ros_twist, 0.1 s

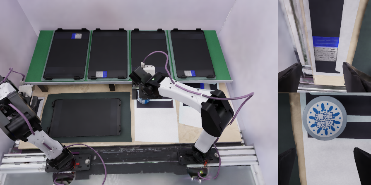R 286 -67 108, 50 0 -87, -2 -100 -1, 89. L 224 526 46, 8 7 -99, -3 -100 -8, 64. Camera -180 19 963, 49 -6 -87, -6 -100 3

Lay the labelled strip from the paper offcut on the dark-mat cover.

right_twist: {linear: {x: 0.030, y: 0.006, z: -0.062}, angular: {x: 0.00, y: 0.00, z: 0.00}}
right_gripper: {position: 0.089}
left_twist: {linear: {x: -0.008, y: -0.014, z: -0.062}, angular: {x: -0.13, y: 0.17, z: 0.02}}
left_gripper: {position: 0.064}
